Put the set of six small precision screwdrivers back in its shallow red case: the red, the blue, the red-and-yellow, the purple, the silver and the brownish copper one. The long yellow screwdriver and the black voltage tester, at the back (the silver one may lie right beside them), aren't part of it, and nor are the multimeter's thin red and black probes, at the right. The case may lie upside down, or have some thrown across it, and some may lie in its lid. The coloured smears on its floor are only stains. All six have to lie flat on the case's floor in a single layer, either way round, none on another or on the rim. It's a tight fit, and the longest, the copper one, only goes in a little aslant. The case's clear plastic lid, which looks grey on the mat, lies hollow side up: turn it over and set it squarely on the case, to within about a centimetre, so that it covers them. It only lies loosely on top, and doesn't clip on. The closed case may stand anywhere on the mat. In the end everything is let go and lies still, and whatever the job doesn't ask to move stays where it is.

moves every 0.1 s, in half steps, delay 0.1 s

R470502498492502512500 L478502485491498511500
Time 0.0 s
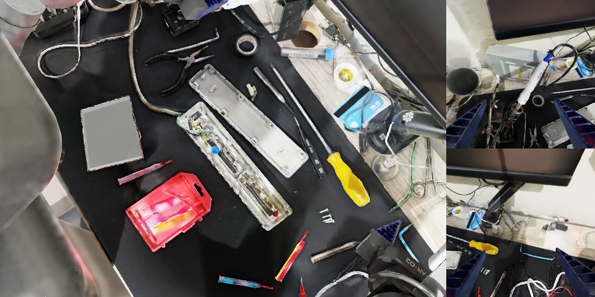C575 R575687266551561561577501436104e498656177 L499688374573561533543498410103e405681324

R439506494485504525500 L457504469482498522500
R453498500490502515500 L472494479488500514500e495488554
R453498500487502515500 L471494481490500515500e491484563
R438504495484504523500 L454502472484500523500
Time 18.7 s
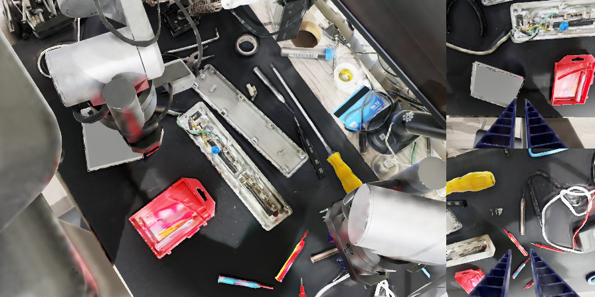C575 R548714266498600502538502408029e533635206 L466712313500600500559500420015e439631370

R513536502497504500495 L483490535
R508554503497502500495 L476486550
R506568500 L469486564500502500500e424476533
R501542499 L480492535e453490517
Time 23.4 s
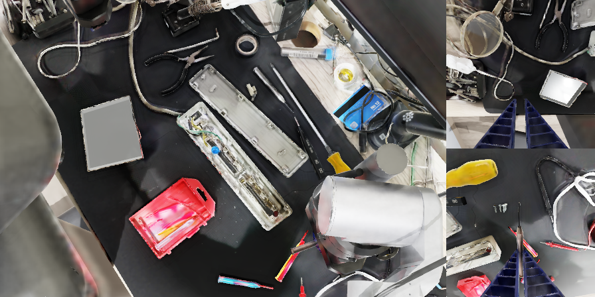C575 R540718269500600500534500406008e532639209 L447701356500600500558500418015e394607380

R443502509500500497493
R423504514
R449502510
R452502510501498499493
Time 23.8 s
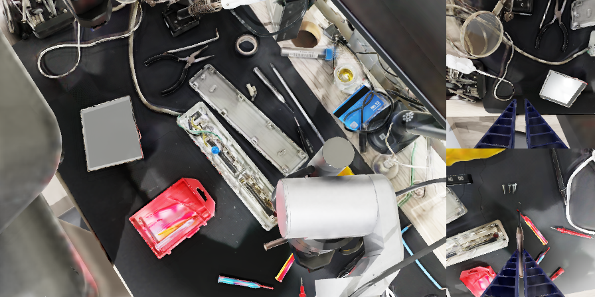C575 R529718271501600500534500406008e531641209 L447701356500600500558500418015e394607380

R440502509
R422502513501498499493
R452502510e504500516
R450502508e505498520
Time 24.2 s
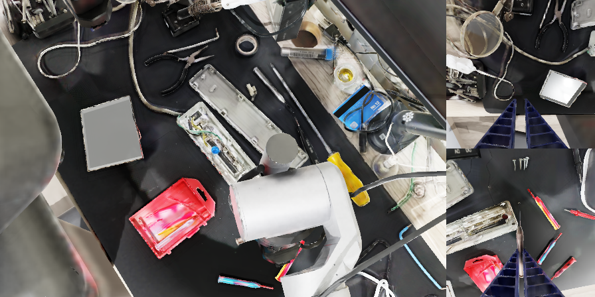C575 R517719273503600501534500406008e529644211 L447701356500600500558500418015e394607380

R443500509500500497493
R426502514
R452500510
R452500510501498499493e503500530
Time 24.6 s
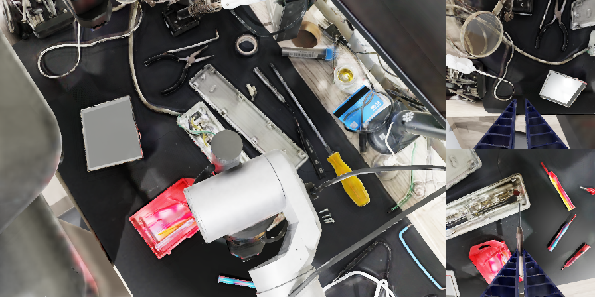C575 R506719275504600501533500406008e529646216 L447701356500600500558500418015e394607380

R442502514502500496493e501502542
R426502514
R453500508
R453502508501498499493
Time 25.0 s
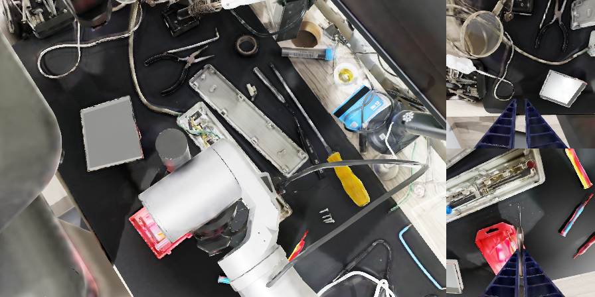C575 R494720277505600502533500406008e528648224 L447701356500600500558500418015e394607380

R443504512502500496493e494502555
R432504512e495496565
R456502508
R473516506
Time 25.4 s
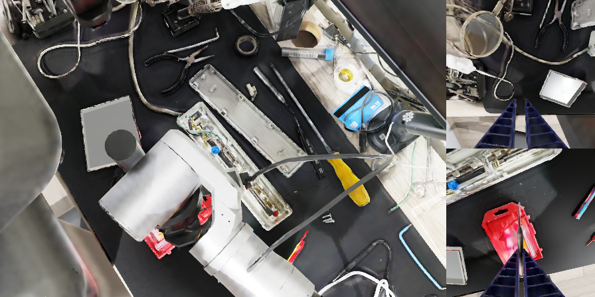C575 R484720279507600502533500406008e527649232 L447701356500600500558500418015e394607380

R484526504500500497493e498496521
R486528500e502492520
R493522501
R493520501
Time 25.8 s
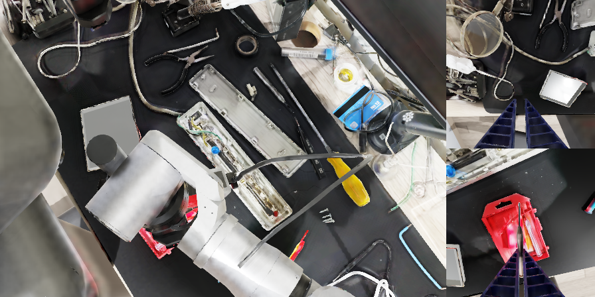C575 R480725280508600503533500406008e526649236 L447701356500600500558500418015e394607380

R493516501
R493512501e502492511
R494512503e504490513
R499512501
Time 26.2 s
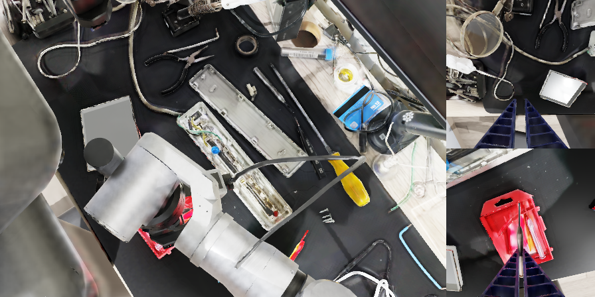C575 R479728280508600503533500406008e525650238 L447701356500600500558500418015e394607380

R496512501
R496508501
R497504500
hold
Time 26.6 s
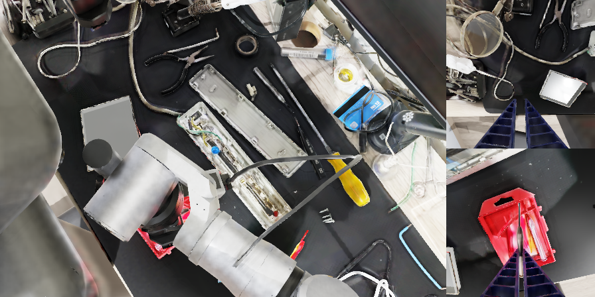C575 R478729280508600502534500406008e525650238 L447701356500600500558500418015e394607380

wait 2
R501516501
R501528501
R495522494
R488510490
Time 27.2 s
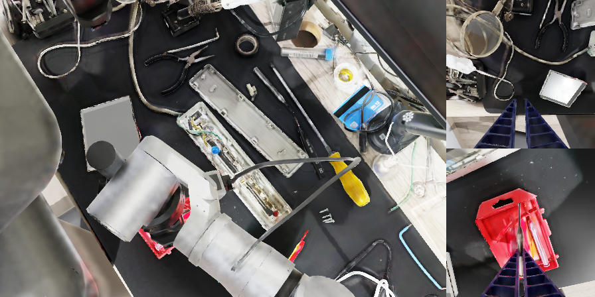C575 R478733280508600503533500406008e524651238 L447701356500600500558500418015e394607380

R489510491497500511493
R494514497492498521493
R513510493495492513493
R519502488500482503493
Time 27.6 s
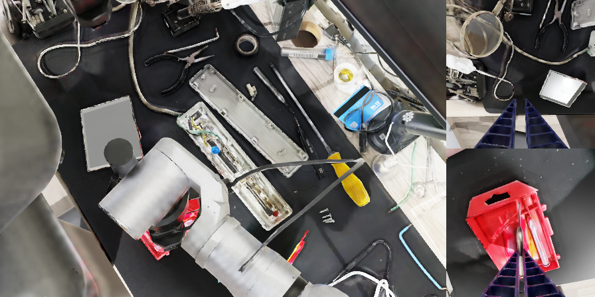C575 R477735278499600500536500407008e525651236 L447701356500600500558500418015e394607380

R516498482500478500493
R515498481500478500493
R510500488500486500514
R503500494500496500507
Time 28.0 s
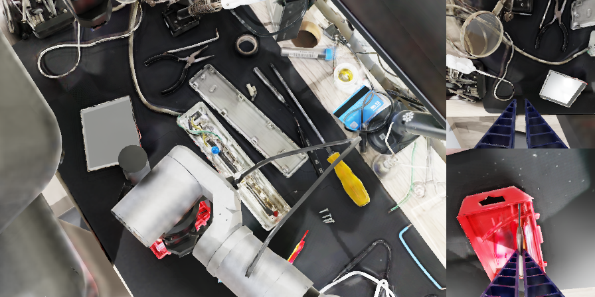C575 R480736276499600500548500413009e527648233 L447701356500600500558500418015e394607380

hold
hold
hold
hold
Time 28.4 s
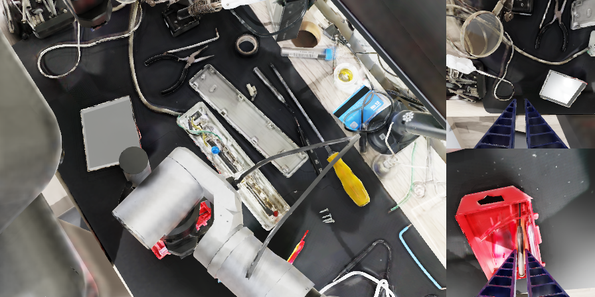C575 R480736275499600500549500413014e528647233 L447701356500600500558500418015e394607380

hold
R500478500
R501458501
R501430504
R500410503501500499500
R500442506e505486506
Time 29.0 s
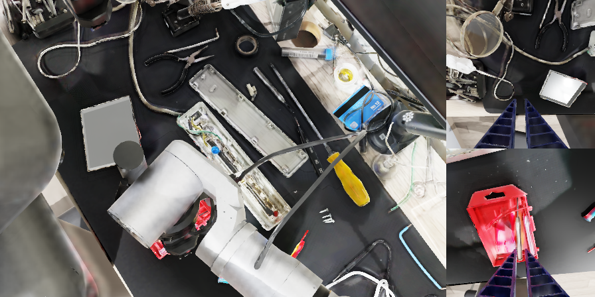C575 R480725275499600499549500413014e530644233 L447701356500600500558500418015e394607380

R501482504e497504500
hold
hold
hold
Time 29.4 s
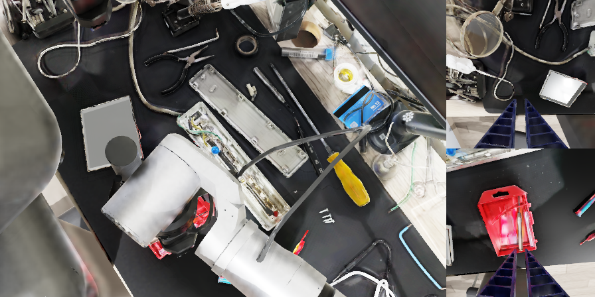C575 R480720275499600500549500413014e530642234 L447701356500600500558500418015e394607380

R515492525
R532484549501504499500
R540480564501508499500
R527486543
R528492545504516502500
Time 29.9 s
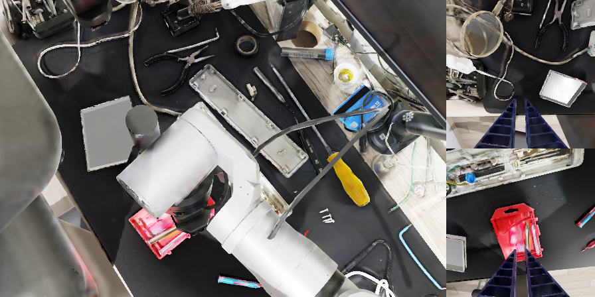C575 R486718283500600500547500412014e531639237 L447701356500600500558500418015e394607380

R533494554506528503500
R530496543504526502500
R528498542504528502500
R531500551506534503500
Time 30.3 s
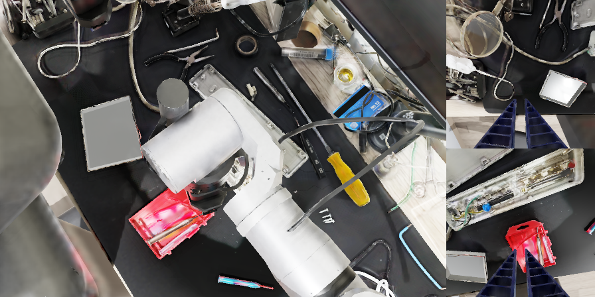C575 R492716292499600503532504405014e531639238 L447701356500600500558500418015e394607380

R536500556507538504500
R535500555507540504500
R536500556507540504500
R538502558507540504500e488518511
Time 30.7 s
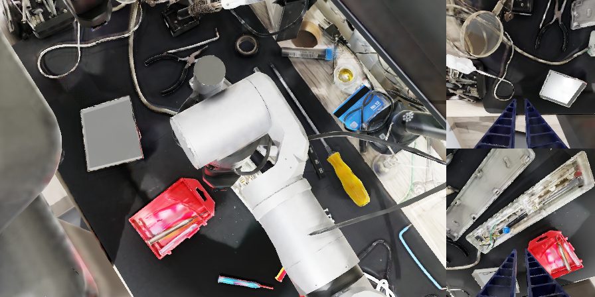C575 R499716303498600509505509400014e530639239 L447701356500600500558500418015e394607380

R538502558507540504500e487520515
R535502555507540504500
R536500556507540502505
R536500556506538503505
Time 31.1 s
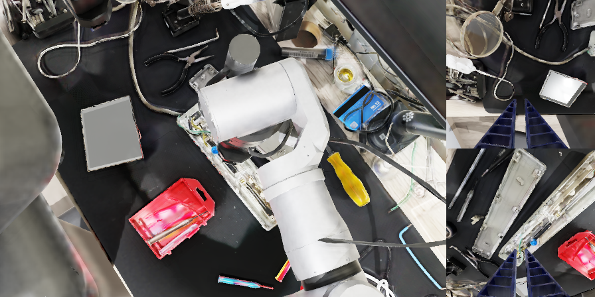C575 R507717315499599514476514404015e528642242 L447701356500600500558500418015e394607380

R538498558507538504500
R540500558508540503500
R538500558507540502500
R536500556506538503500
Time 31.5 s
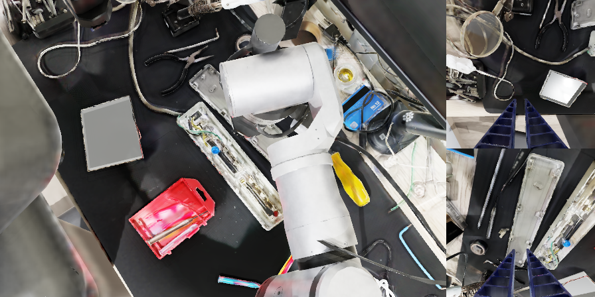C575 R515717327502598519449517416019e526643247 L447701356500600500558500418015e394607380

R536500556507538504500
R535504549507536504500
R523504533504524502500e482508522
R512516519503512500500
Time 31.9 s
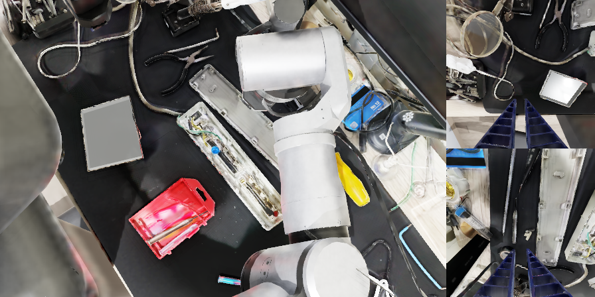C575 R522717337505597523430520432019e523643253 L447701356500600500558500418015e394607380

R502528511501508501500
R504530507499506501500
R503524506499504501500
R504520504501504501500
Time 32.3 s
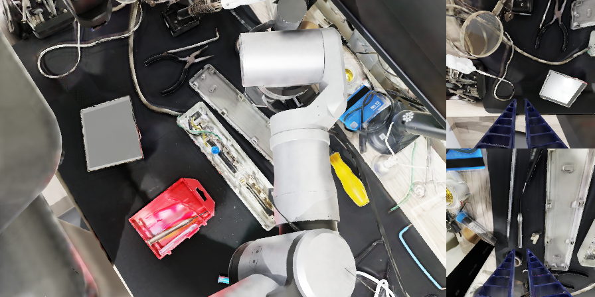C575 R523721339506597523426520436019e520645255 L447701356500600500558500418015e394607380

R501516504
R500514503
R500512503500502500500
R501514501
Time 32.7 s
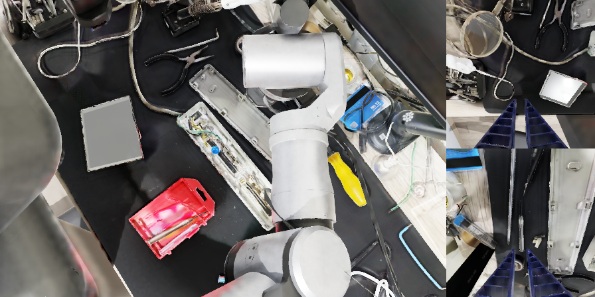C575 R524724340506597524425520437019e519646256 L447701356500600500558500418015e394607380

R500514503
R500510503500502500500
R499506501
R497504500
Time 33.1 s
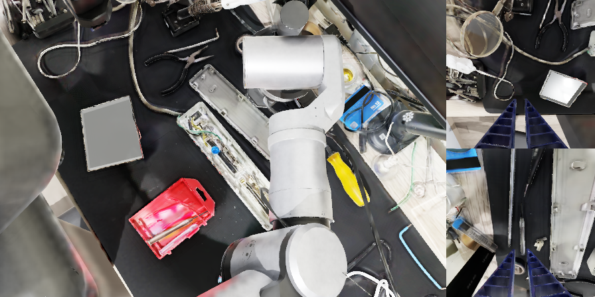C575 R525726341507597524424520438019e518647257 L447701356500600500558500418015e394607380

hold
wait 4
R500530506
R501558510
R501546501
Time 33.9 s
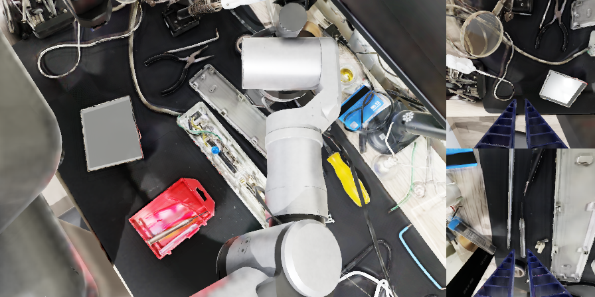C575 R524730342506597524424520438019e516648258 L447701356500600500558500418015e394607380

R506524500
R504518504
R501512504500498500481
R500502500500498500481
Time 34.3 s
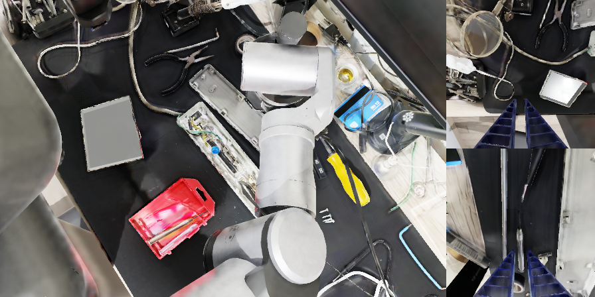C575 R525736342506597524424520438013e513649260 L447701356500600500558500418015e394607380

R500498500500500500493
R500498500500500500493
R501500499500500500493
hold
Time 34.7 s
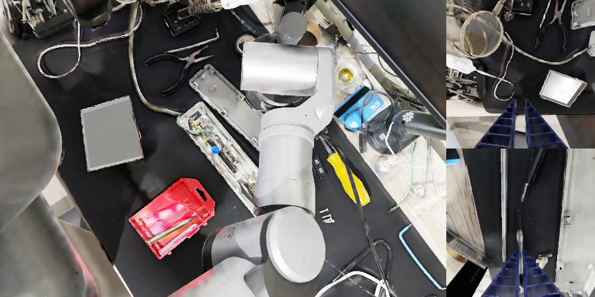C575 R524736343506597524424520438007e513649260 L447701356500600500558500418015e394607380

R501476499
R500452500
R496416501500496500493
R490394495500492500493e543458482
R477424475499478499493
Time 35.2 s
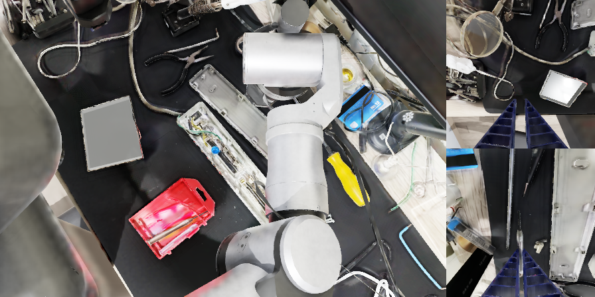C575 R524725341506597522425519437007e518646258 L447701356500600500558500418015e394607380

R462470453497466497493
R467496462497476500493
R467498462497476500494
R461500449494468500493
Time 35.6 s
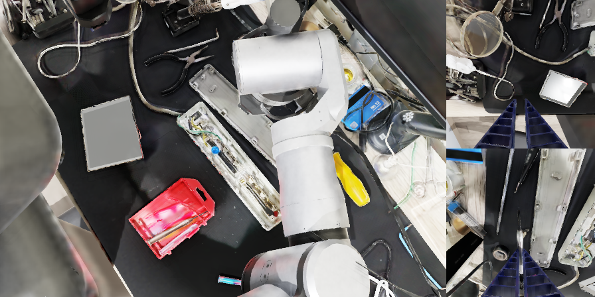C575 R518718334503598522438519424007e523643252 L447701356500600500558500418015e394607380

R472502461494476500494
R472502464496476498493
R462502451496468498493
R469502461497478500493
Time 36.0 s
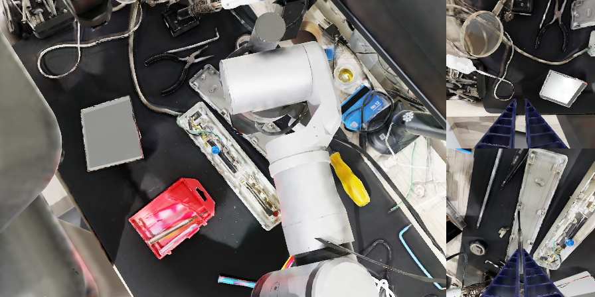C575 R512718325500598518454516412007e526643247 L447701356500600500558500418015e394607380

R470502462496476498494
R462502451493468498493
R470502462494478500493e501512483
R470500462497476500494e499514482
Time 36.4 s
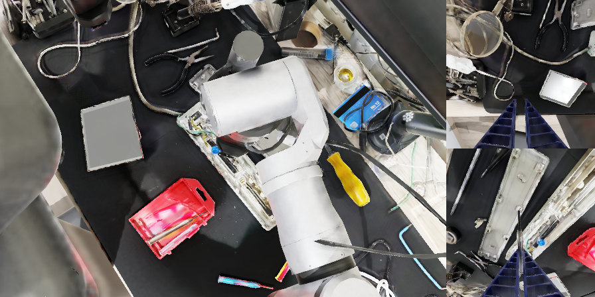C575 R506719316498599514472513405007e527644242 L447701356500600500558500418015e394607380

R461500452497468500494
R470500462497478500493
R469502461494476500493
R462502448493466498493
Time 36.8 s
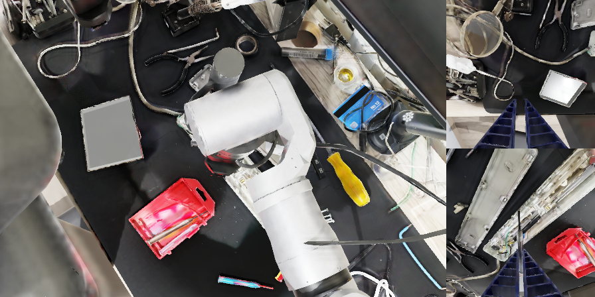C575 R500719308496599511490511401007e527645239 L447701356500600500558500418015e394607380

R472502461496476498493
R472500461497478500493
R464500449494468500493
R470502462494476500494
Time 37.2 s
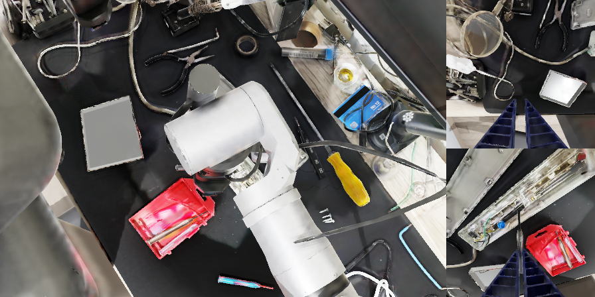C575 R493719299495600507510507401007e528645237 L447701356500600500558500418015e394607380

R470502462496476498494
R464500449496468498494
R473500462497476500494
R473504462497478500494
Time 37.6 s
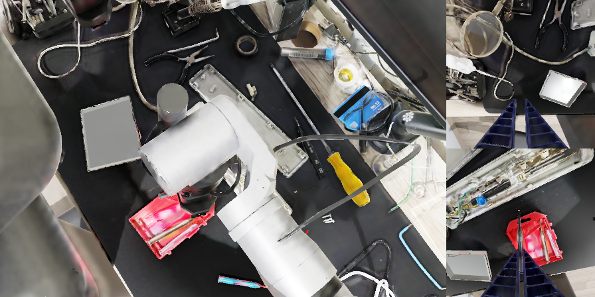C575 R487719290495600502529504404007e528645236 L447701356500600500558500418015e394607380

R469506455496472498493
R470504459496476498494
R482516478497486500494
R489526491500492500494
